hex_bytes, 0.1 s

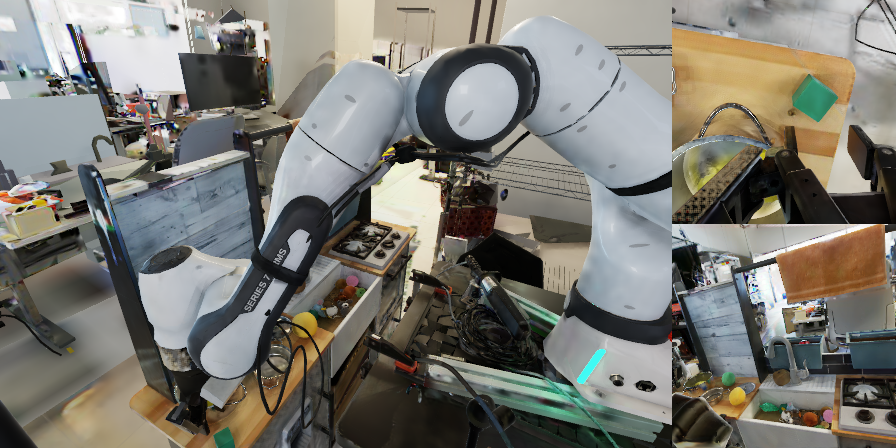R -226 590 396, 2 100 0, -33 1 -94, 40. Camera 669, 0 44 90, 100 0 0

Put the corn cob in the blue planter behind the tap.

7E17D07EF81F7DA6AB895
